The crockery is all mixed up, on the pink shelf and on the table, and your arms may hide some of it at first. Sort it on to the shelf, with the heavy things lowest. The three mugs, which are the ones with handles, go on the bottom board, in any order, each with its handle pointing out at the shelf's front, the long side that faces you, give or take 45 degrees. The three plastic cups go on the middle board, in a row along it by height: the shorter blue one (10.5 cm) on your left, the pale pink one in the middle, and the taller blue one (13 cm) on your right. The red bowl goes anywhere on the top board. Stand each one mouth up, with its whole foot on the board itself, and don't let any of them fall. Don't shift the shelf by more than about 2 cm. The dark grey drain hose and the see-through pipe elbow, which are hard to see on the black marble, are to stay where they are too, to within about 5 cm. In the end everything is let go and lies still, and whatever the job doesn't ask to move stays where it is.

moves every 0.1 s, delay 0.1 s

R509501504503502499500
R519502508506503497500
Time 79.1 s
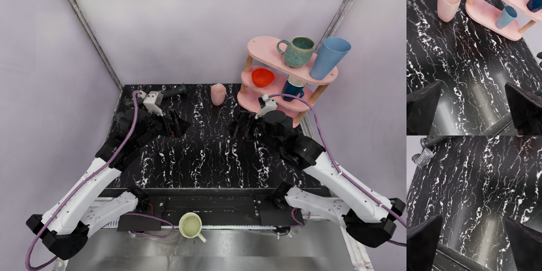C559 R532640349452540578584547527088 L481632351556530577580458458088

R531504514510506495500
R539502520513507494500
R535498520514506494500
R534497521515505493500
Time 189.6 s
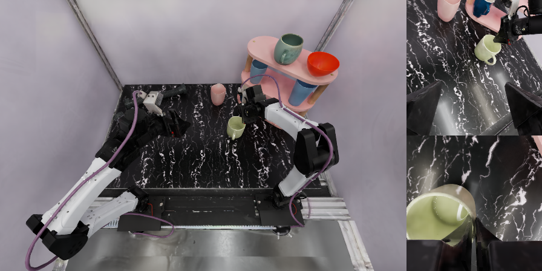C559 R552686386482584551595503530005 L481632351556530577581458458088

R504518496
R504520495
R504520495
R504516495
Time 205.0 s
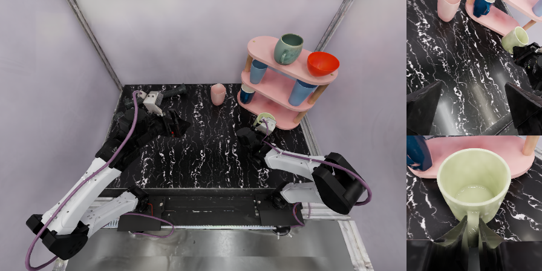C559 R572678369551521583583512446012 L481632351556530577581458458088

R534512488490506493490
R527514493490502493490
R519515499491500494490
R516516503491498495490
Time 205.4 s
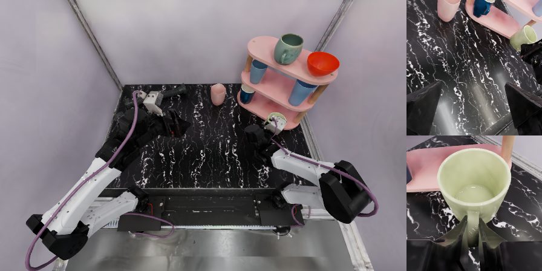C559 R583676368560521577577509437012 L481632351556530577581458458088

R509516504492496497490
R504516506493494498490
R501517506493494499490
R501518506493494499490
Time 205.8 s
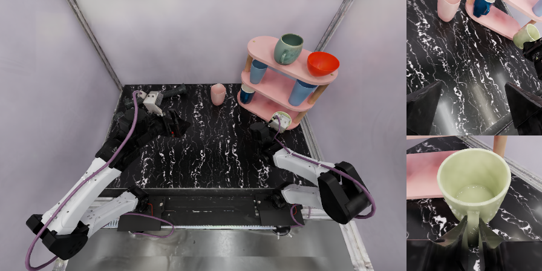C559 R587675369563520575576507435012 L481632351556530577581458458088

R502519507493494499490
R501519508493494499490
R500519508493493499490
R498519505493493499490
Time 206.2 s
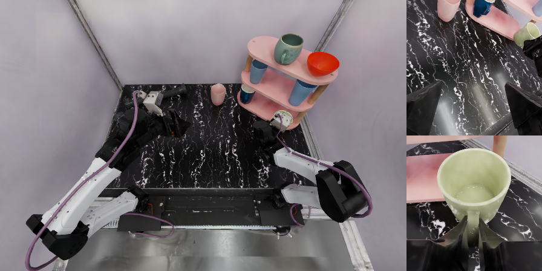C559 R589675371563520575575507435012 L481632351556530577581458458088

R496518503493493499490
R495518502493493499490
R495518501493494499490
R495518501493494499490
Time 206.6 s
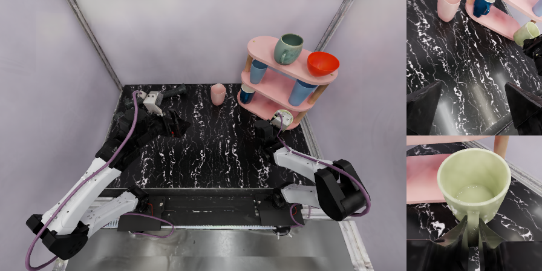C559 R590676372563520575576506435012 L481632351556530577581458458088

R495518501494494499490
R496517500494495500490
R497512500496496500490
R498504501
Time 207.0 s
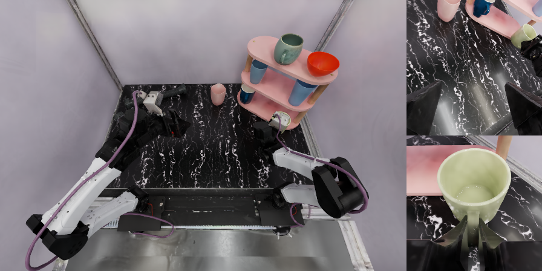C559 R589680372560523576578502438012 L481632351556530577581458458088

hold
hold
hold
hold
